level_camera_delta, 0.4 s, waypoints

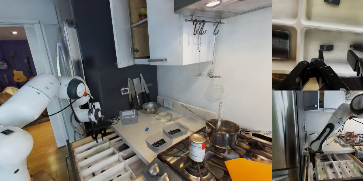R -376 673 1003, -1 100 -6, -79 -4 -61, 48. Camera 580, -2 25 97, 100 9 0

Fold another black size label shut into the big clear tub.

R504544505502502495501
